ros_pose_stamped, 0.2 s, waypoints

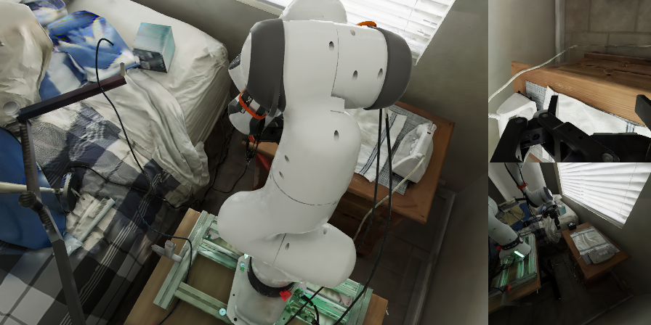R 357 56 449, -5 -58 -81, 1 81 -59, 87. Camera -202 -3 1433, 41 17 -89, 40 -92 1
pose: {position: {x: 0.3569, y: 0.0556, z: 0.4495}, orientation: {x: -0.011, y: -0.951, z: 0.308, w: 0.022}}
gripper: {position: 0.0867}

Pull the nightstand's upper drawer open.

pose: {position: {x: 0.3639, y: 0.0495, z: 0.4019}, orientation: {x: -0.006, y: -0.944, z: 0.330, w: -0.018}}
gripper: {position: 0.0826}
